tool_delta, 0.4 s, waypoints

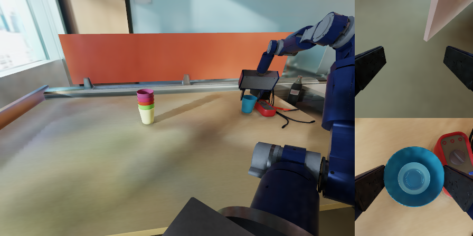R 384 333 843, 8 87 48, 98 1 -18, 77. L -637 937 -51, -59 67 44, 60 1 80, 86. Base. Head -53 28. Camera 421, 0 47 88, 100 0 0

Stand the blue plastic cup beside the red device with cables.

R499501504500500500498 L500500500500500500500 E501499
